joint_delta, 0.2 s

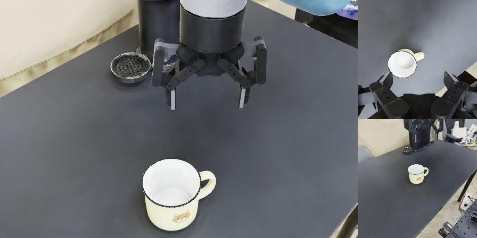R joints -187 -90 116 -115 -90 34, 463 76 234, -1 1 -100, -66 -75 0, 85. Camera 175 400 642, 51 -48 -72, -69 -73 0

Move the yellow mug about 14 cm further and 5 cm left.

R582635493370499582500
